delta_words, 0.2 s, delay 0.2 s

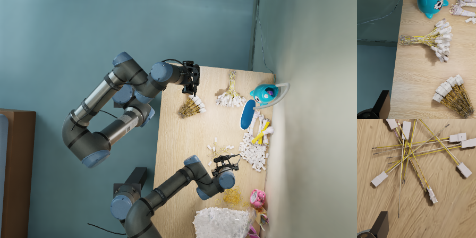R 262 1883 -321, 9 99 6, 96 -10 27, 88. L 83 1562 138, 49 87 -2, -2 -1 -100, 87. Camera 1995, 0 100 -3, 100 0 0

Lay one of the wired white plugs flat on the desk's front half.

R right 16 down 15 near 4 tipnear 3 ccw 15 tipleft 3
